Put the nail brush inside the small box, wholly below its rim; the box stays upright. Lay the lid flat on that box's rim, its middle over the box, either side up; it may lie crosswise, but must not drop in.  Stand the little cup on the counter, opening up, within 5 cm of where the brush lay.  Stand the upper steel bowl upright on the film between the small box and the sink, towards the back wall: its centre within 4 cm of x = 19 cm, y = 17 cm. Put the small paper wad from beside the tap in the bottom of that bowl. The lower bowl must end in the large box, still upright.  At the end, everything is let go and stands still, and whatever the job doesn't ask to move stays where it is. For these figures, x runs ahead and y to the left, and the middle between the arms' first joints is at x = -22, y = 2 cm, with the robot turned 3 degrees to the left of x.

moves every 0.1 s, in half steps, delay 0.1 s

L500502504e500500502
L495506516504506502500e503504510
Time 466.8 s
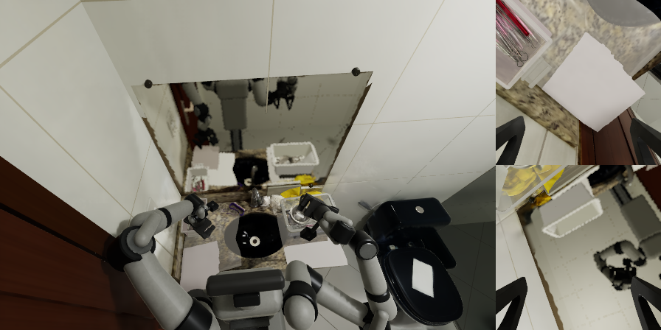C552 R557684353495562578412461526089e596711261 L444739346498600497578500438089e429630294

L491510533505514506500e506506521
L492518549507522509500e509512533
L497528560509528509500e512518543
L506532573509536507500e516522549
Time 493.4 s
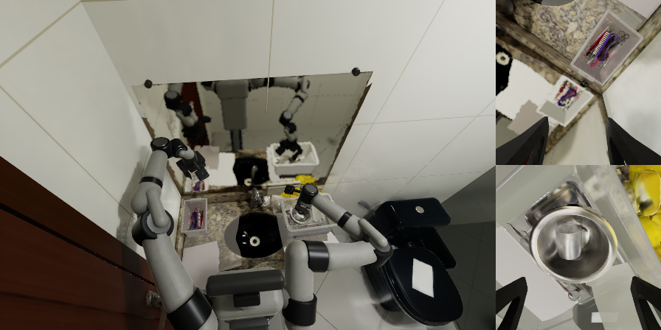C552 R567750381501600502547498588088e599681306 L440694391500600500423500437048e436635308

R491566483512528499490
R482574478510526503490
R486566479504514502490e496556496
R483554483498504504490e496528500
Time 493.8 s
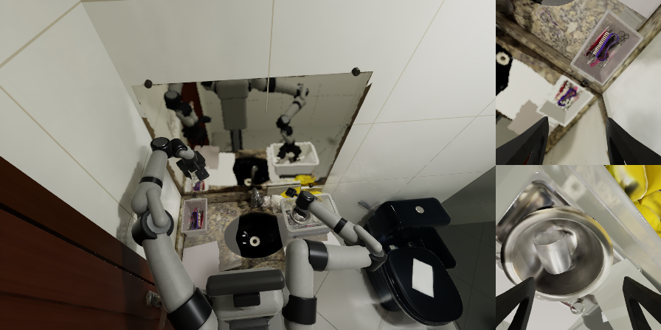C552 R568760380507599513562486577074e599692306 L440694391500600500423500437048e436635308

R490536497498502504490
R492532503500500504495
R490524499
R492514497
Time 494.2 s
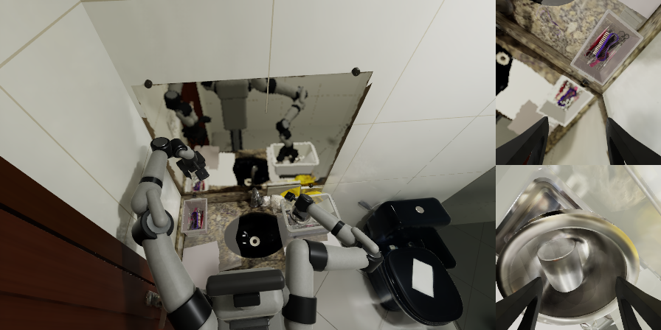C552 R567767379506599512563487576063e598696306 L440694391500600500423500437048e436635308

R494504501500500502525
R492502503502498502525
R494502503502498502514
R496502502500500502513
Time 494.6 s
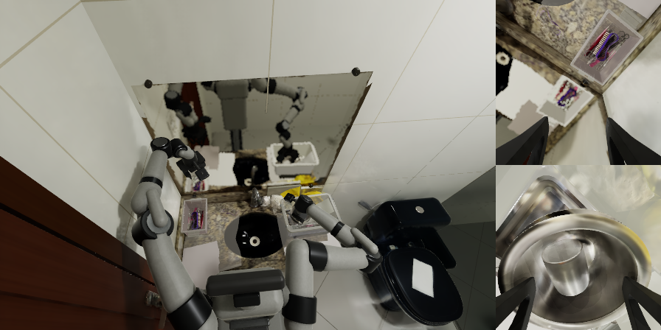C552 R567768379506599512563487576074e598697306 L440694391500600500423500437048e436635308

R496502500500500502513
R496500502500500502512
R496490502500500500512
R496480500500498500513
R498448500500500500513e506450504
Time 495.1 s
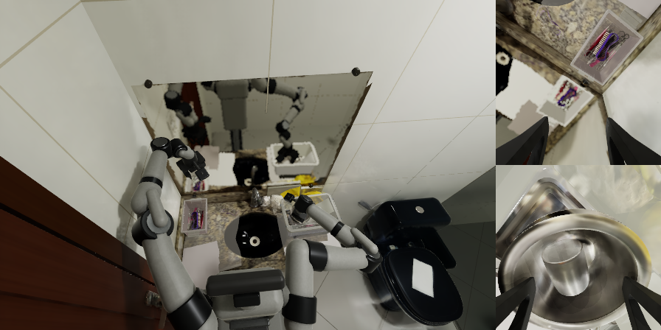C552 R566768379505599512563487576075e598696306 L440694391500600500423500437048e436635308

R498420498500500502512e508428505
R509436509502500498512
R511472507502502496512
R504500494498502500512
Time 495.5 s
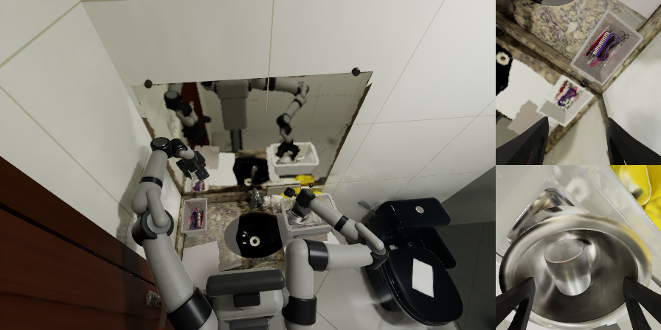C552 R565756380504599514562486577075e599688307 L440694391500600500423500437048e436635308

R505504492498502500512
R504500496498502500512
R502498496498500500512
R502498496498500500512
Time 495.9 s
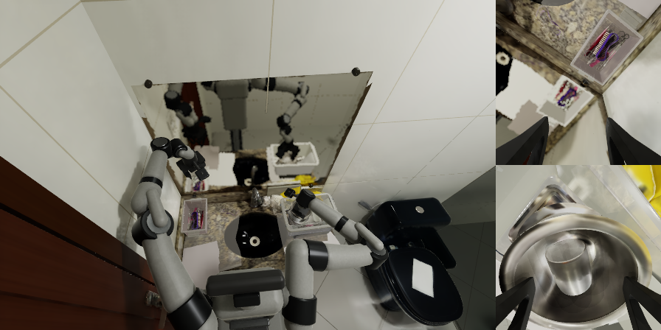C552 R565757380504599513563487577075e599688306 L440694391500600500423500437048e436635308

R502500496500500500512
R500500498500500500512
R500500500500500500512
R500500500500500500512
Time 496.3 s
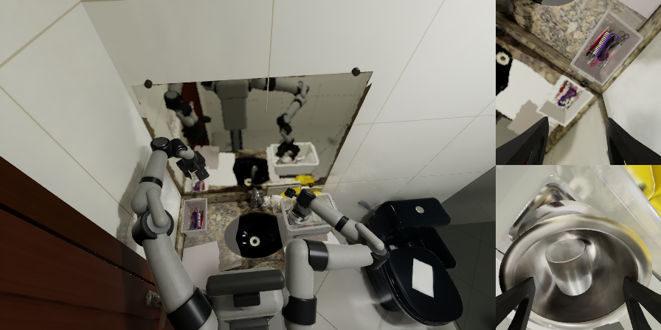C552 R566757379504599513563487577076e599687306 L440694391500600500423500437048e436635308

R500502500500500500512
R500500500500500500512
R492454495500488500512
R485408491500478498512
R470386498504468496512
R462394501506464495512e489408483
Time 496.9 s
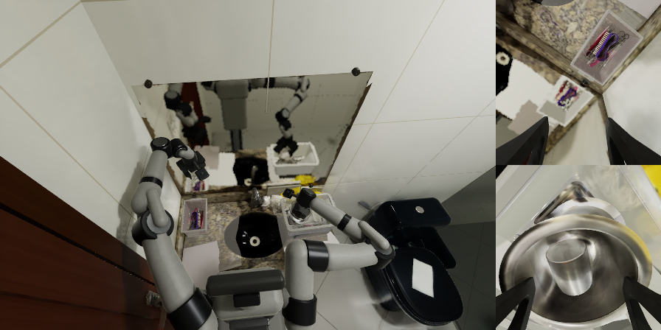C552 R562748376502600509555491583076e599679305 L440694391500600500423500437048e436635308

R447436492504464496512e486440495
R440458497506468497512
R448478502506474497512
R436492493502472500512
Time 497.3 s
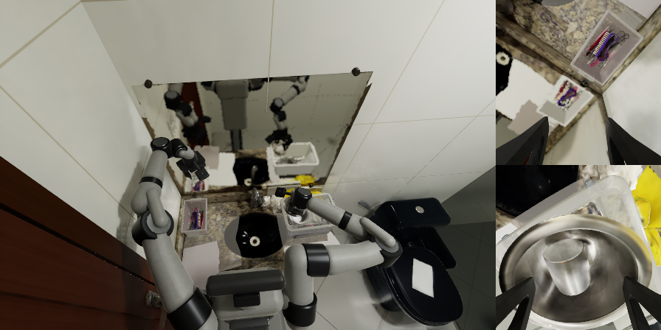C552 R552737373502599511535489593076e597668304 L440694391500600500423500437048e436635308

R432494494502470498512e480488520
R432492496504472498512e478482522
R433486505508472499512
R431488508508470499512
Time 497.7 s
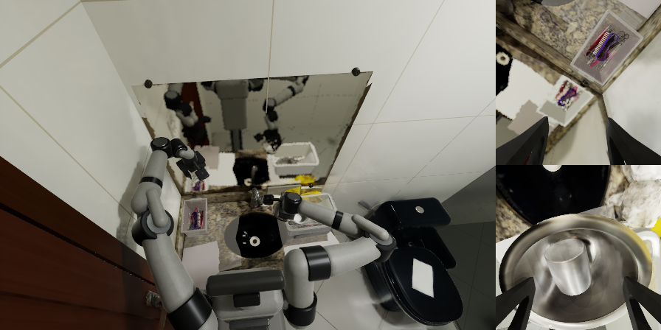C552 R539738369500600509517491598076e594667308 L440694391500600500423500437048e436635308

R436498499504472498512
R434502499502472498512
R430502502504470498512e469490534
R436504501502472500512e469486530
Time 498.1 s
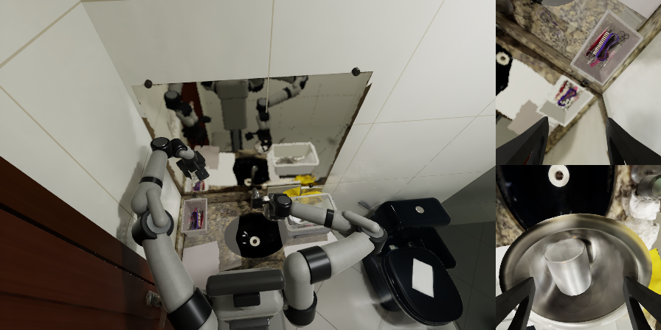C552 R527739368500600510498490599076e590668313 L440694391500600500423500437048e436635308

R437502509504472500512
R431510508502470500512
R438514501500472498512
R439516507502472498512
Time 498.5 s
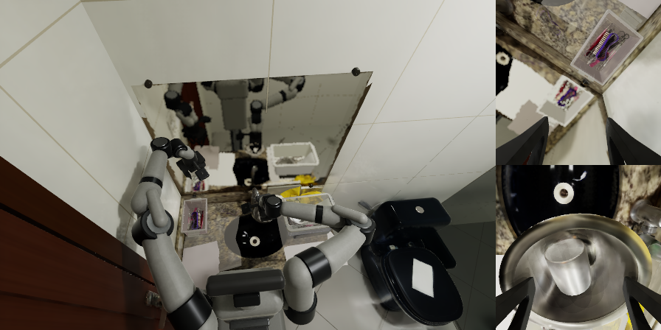C552 R514741368497600509479491597076e584668320 L440694391500600500423500437048e436635308

R435518515504470498512
R439520511504472498512
R441522513502472498512
R438526519502470498512
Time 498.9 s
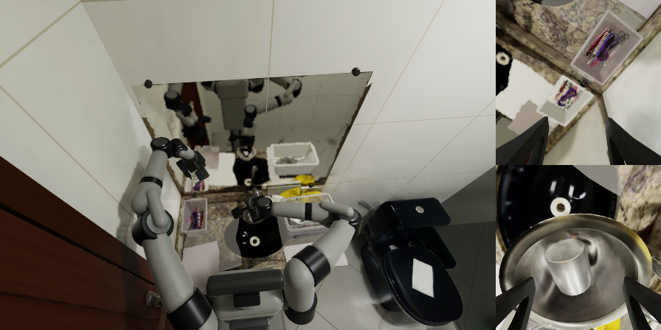C552 R502746369497600509461491592076e577671327 L440694391500600500423500437048e436635308

R442526517502474500512
R441528513502472500512
R439534515502470498512e453520530
R445530515502474498512
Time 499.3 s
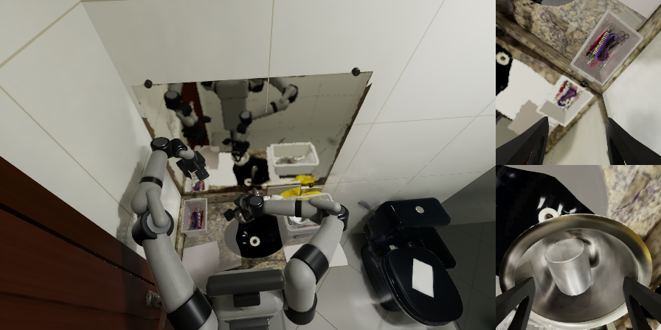C552 R490753373495600508443491581076e569675333 L440694391500600500423500437048e436635308

R441526515502472498512
R436528519502470498512
R443528515502472498512
R441528513502472500512
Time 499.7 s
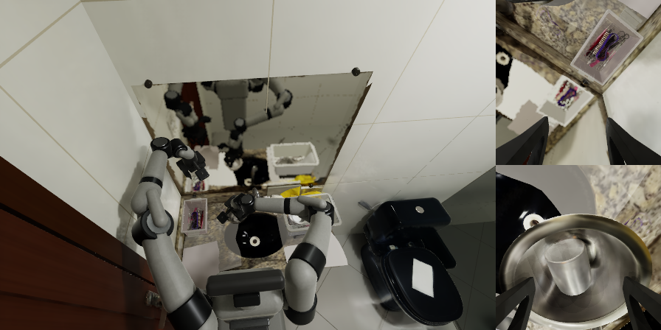C552 R480758375495600507430492571076e561679337 L440694391500600500423500437048e436635308

R436530517502470498512
R441528515502472498512
R439530513502472500512
R439536515502470498512
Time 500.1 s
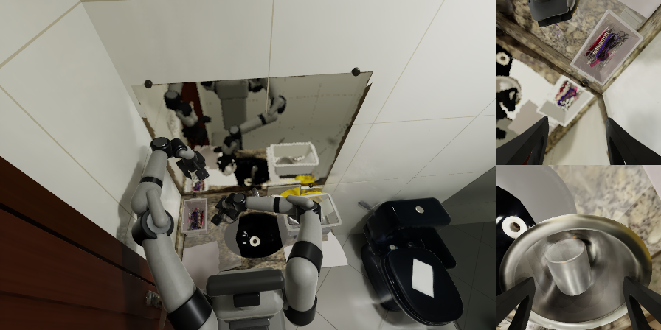C552 R469765378494600505418492556076e551685341 L440694391500600500423500437048e436635308

R447534514502474498512
R461538505502478498512
R478542504502482500512
R486542505502486500512
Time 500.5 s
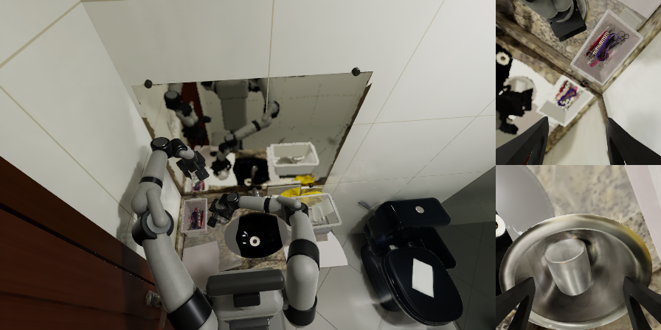C552 R461773380495600504410494542076e542690342 L440694391500600500423500437048e436635308

R488534505502488500512
R486526503504490500512
R486520503504492500512
R490514501502492500512
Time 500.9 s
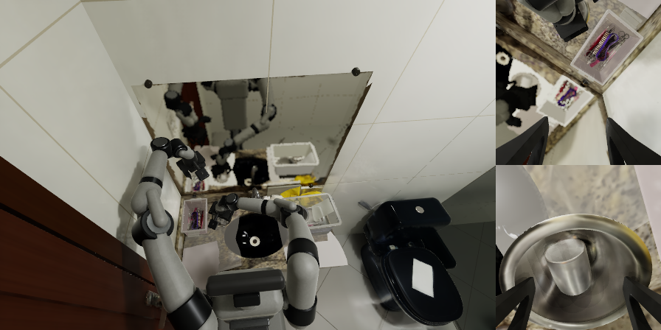C552 R460779380495600503407494537076e539694342 L440694391500600500423500437048e436635308

R492512503502494500512
R494512503504496500511
R494514503504498500512
R494514503504498502512
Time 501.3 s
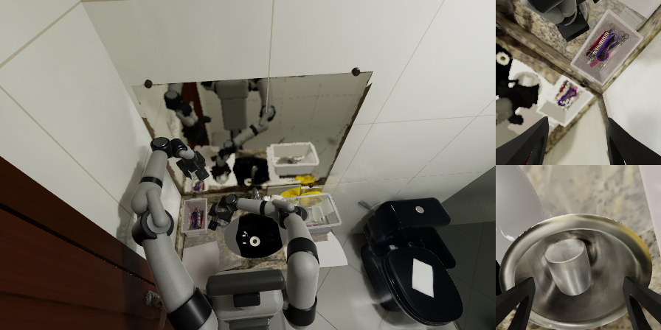C552 R459782380495600503407494535076e537696342 L440694391500600500423500437048e436635308

R496512504504496500512
R498506504504496500512
R496502504504498500511
R496500504504498500511
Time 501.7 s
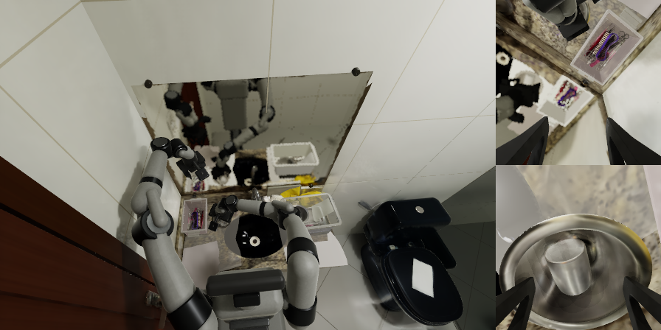C552 R459784380495600503407494535076e537697342 L440694391500600500423500437048e436635308

R498500504504498500512
R496500504504496500512
R498500504502496500512
R496498502502498500512
R498500502502500500511
R498498502502500500511
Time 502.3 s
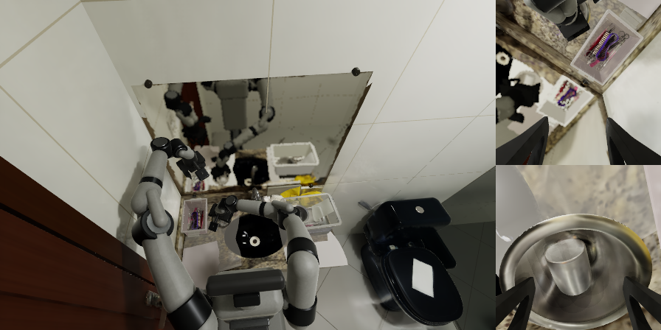C552 R459784380494600504406493534076e537697342 L440694391500600500423500437048e436635308

R500500500500500500512
R500500500500500500512
R500500500500500500495
R500500500500500500495
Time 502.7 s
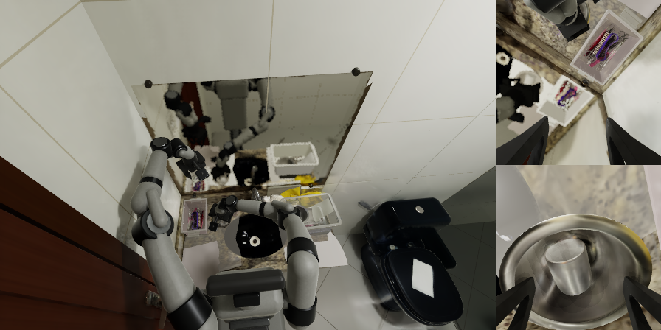C552 R459784380494600504406493534076e537697342 L440694391500600500423500437048e436635308

R500500500500500500490
R500500500500500500490
R500500500500500500490
R500500500500500500493
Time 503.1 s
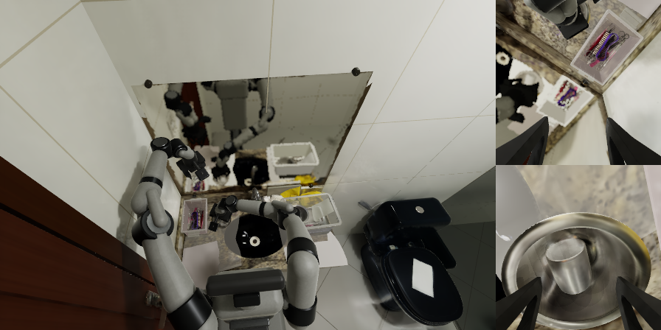C552 R459784380494600504406493534062e537697342 L440694391500600500423500437048e436635308

hold
hold
hold
R502504500510492495495
R504510500521484490495
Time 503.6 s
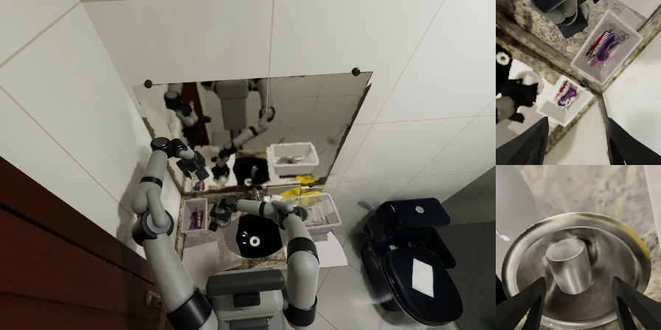C552 R459785380495600506406494533056e536697341 L440694391500600500423500437048e436635308

R502512498523480488490
R498506504523480490492
R500506506525482490500
R502508502525482490500
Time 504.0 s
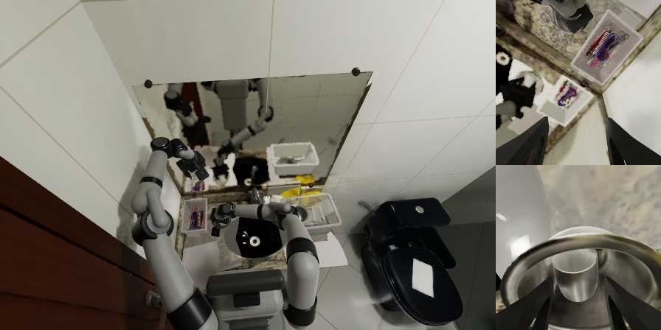C552 R460788380502598521402498519044e535696341 L440694391500600500423500437048e436635308

R500510500515488493500
R498510502506494497500
R498508504
R504504502
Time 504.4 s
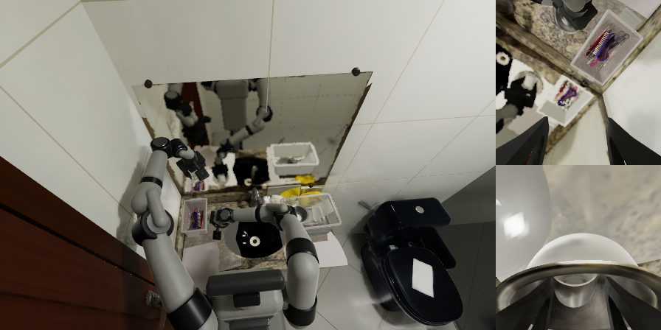C552 R459789381504595531401500511044e533696341 L440694391500600500423500437048e436635308

R504504500500502500495
R504502500500502500495
R504502500500500500490
R504504500500500500490
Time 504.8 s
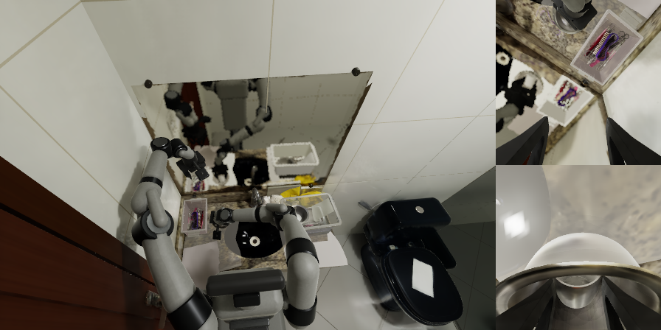C552 R459790381504595531401500511037e533696341 L440694391500600500423500437048e436635308

R504502500500500500491
R502502500500500500495
R502502500500500500495
R502454500500500500495
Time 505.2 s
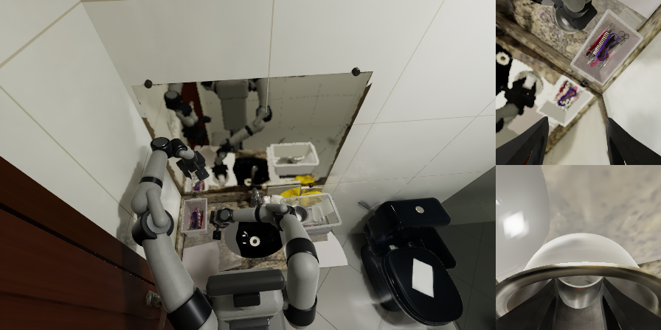C552 R459790381503595531401500511035e534694341 L440694391500600500423500437048e436635308

R502404498500500500505
R503422506
R505470510
R514508497494506496500
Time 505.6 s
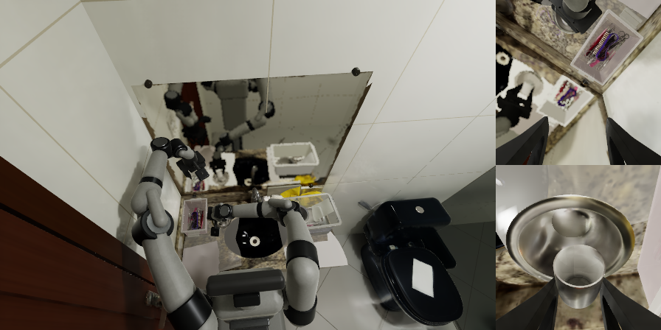C552 R458776381501594534400498508035e536688342 L440694391500600500423500437048e436635308

R510508495494504498500
R506502497496504498500
R504502494
R502500496
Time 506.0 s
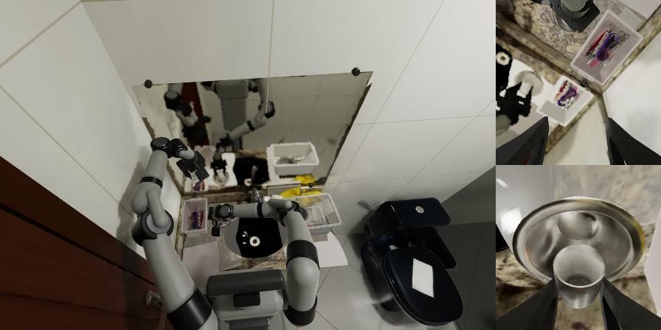C552 R459778381503594533401500510035e536689342 L440694391500600500423500437048e436635308

hold
hold
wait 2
R506498500497512512500
R512494501494524522500
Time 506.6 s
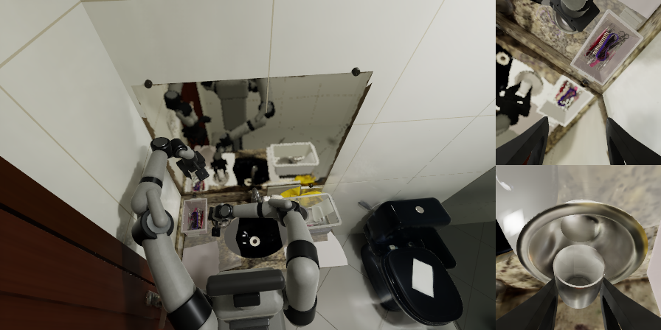C552 R460778381503595532401499512035e537689342 L440694391500600500423500437048e436635308

R516496503492528525500
R516496505492528525500
R514494503494526528500
R514494503494526528500
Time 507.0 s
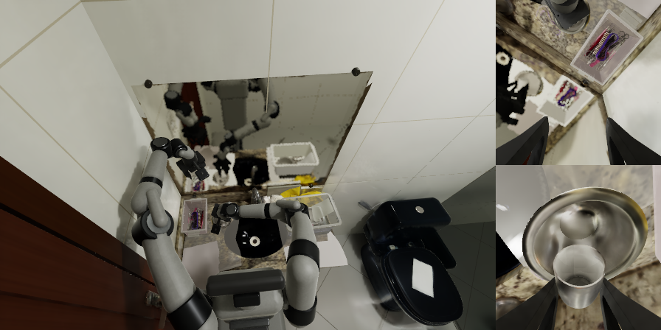C552 R462776381493596527406484532035e545691341 L440694391500600500423500437048e436635308

R516496503494528526500
R514496505494528526500
R512494503494528528500
R514494505494528528500
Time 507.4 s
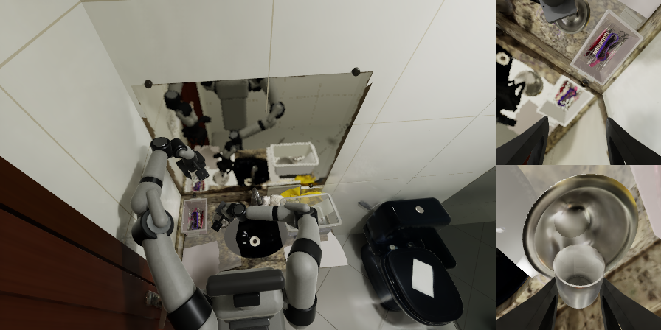C552 R465775382481595525419470550035e553694339 L440694391500600500423500437048e436635308

R516498505494528526500
R514500505494528526500
R513498507494528526500
R513498507494528526500
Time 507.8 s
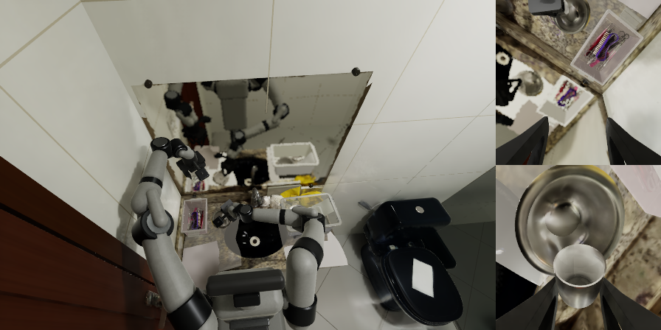C552 R468774383469592525437460567035e560699336 L440694391500600500423500437048e436635308

R513500509494528526500
R513502509494528526500
R513502511494528526500
R513502509494528526500
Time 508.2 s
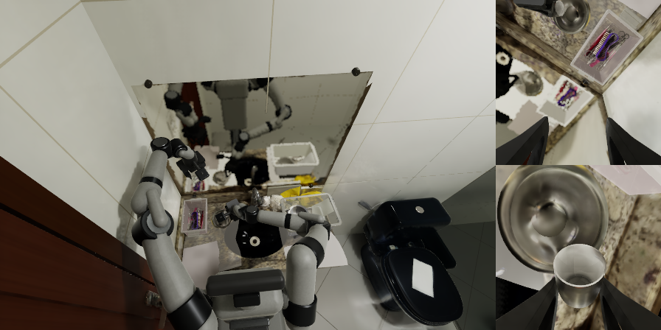C552 R470773385458586528460454580035e565706332 L440694391500600500423500437048e436635308

R513504511494528526500
R513504511494528526500
R513506511494528526500
R513506511494528526500
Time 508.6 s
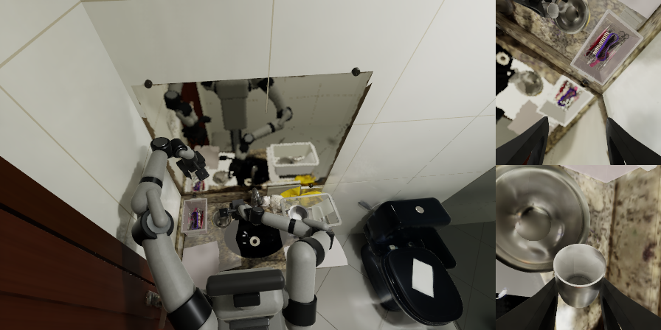C552 R473774388448578534489454588035e569714326 L440694391500600500423500437048e436635308

R513506513494530524500
R513506513494530524500
R509506513494528526500
R511508513494528526500
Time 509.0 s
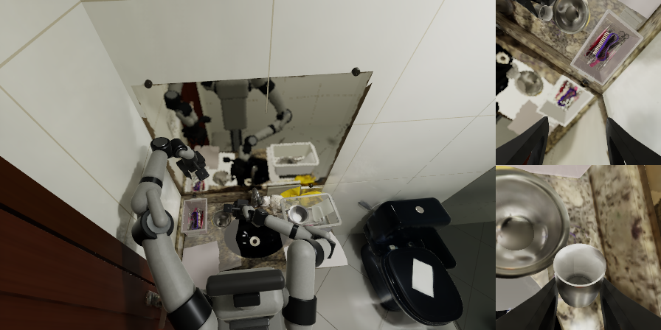C552 R475774391443572541512458590035e571721321 L440694391500600500423500437048e436635308

R511506513496528526500
R509504513496528526500e493550459
R507504513494528528500
R503504512494528528500
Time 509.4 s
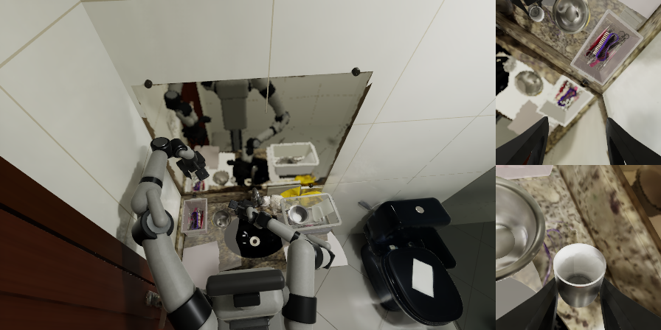C552 R479777394442564550537466587035e570730314 L440694391500600500423500437048e436635308

R499504512494526528500
R501504514496526530500
R505512514494526530500
R505522510491524531500
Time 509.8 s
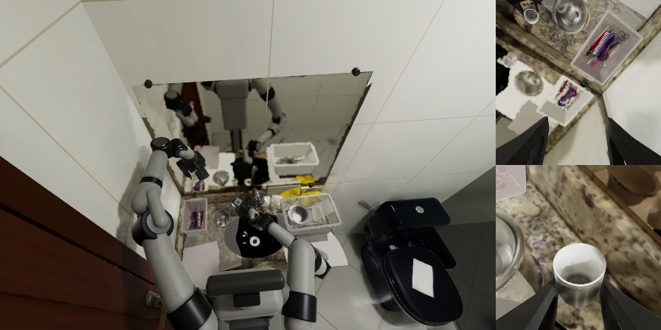C552 R480778397440555557557480580035e567738307 L440694391500600500423500437048e436635308

R501530506492514525500
R498530502494504520500
R498524502495500516500
R498516504497500512500
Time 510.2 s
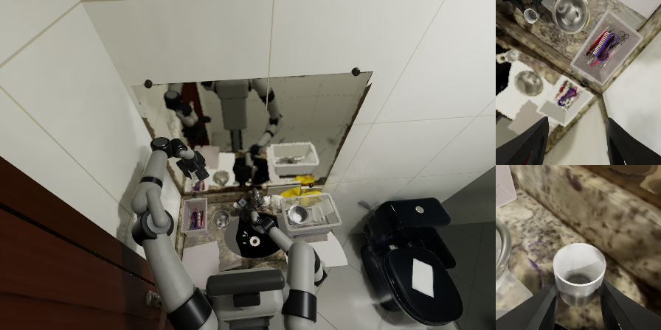C552 R481785398436549559565494576035e564743302 L440694391500600500423500437048e436635308

R496512502499500510500
R496506502499500508500
R498506502500498504500
R496506504
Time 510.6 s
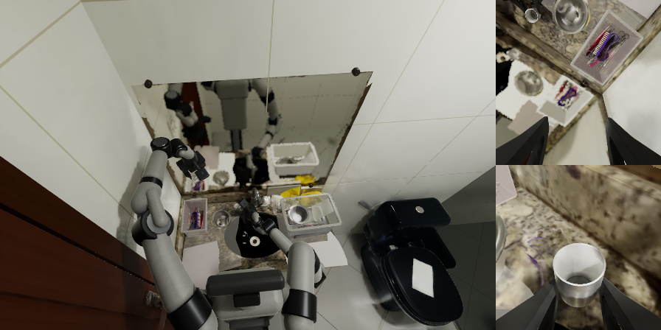C552 R481788398433547558565499576035e563744301 L440694391500600500423500437048e436635308

R496510504502496502500
R498508504502494500500
R500502504
R502498504
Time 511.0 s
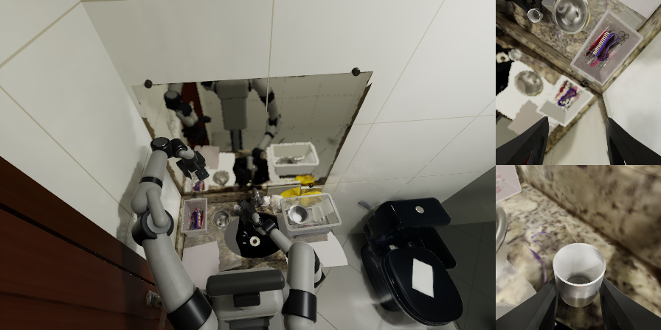C552 R480790397431547555563501578035e562744301 L440694391500600500423500437048e436635308

hold
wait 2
R502498504
R500498502502500500518
R500498502502500500518
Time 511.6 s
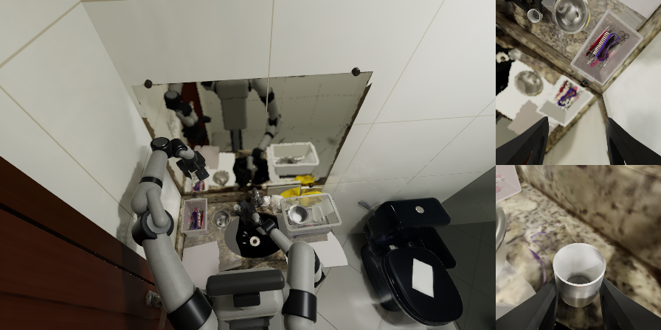C552 R480790397431546555563501578038e562744302 L440694391500600500423500437048e436635308

R500500502502500500511
hold
hold
hold
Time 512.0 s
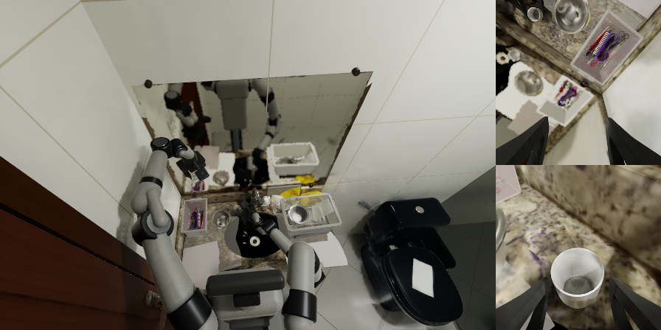C552 R480790397430546555563501578051e562744301 L440694391500600500423500437048e436635308

R504476500500514500500
R506452499500528500500
R504440496500534502500
R505448492498534502500
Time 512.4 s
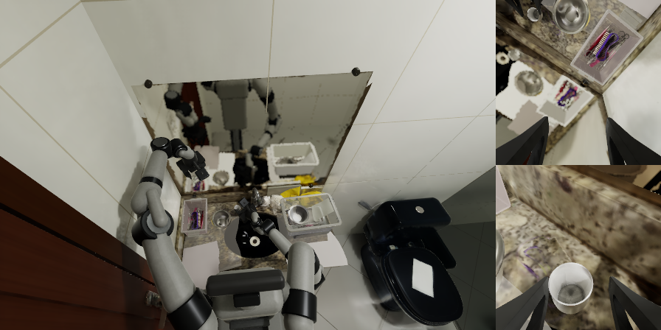C552 R482783399439545565572497570051e562745299 L440694391500600500423500437048e436635308

R499472490496520504500
R493492491496504506500
R497508492
R499510492
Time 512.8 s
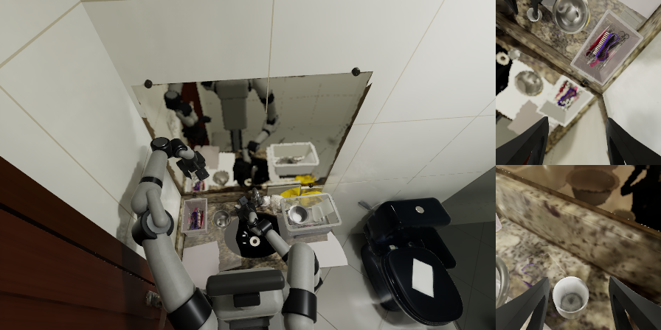C552 R482777399446544572579498561051e560747297 L440694391500600500423500437048e436635308

R497508492
R497508492
R500506496
R500504498
hold
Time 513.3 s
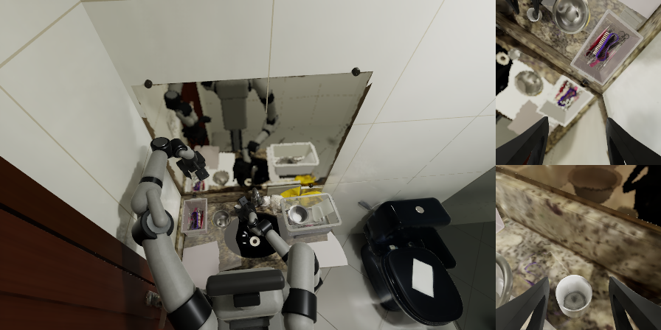C552 R482777398446545571579500561051e560747297 L440694391500600500423500437048e436635308

hold
hold
R512494473503488492500
R527490446507476485500
R522492454507480487500
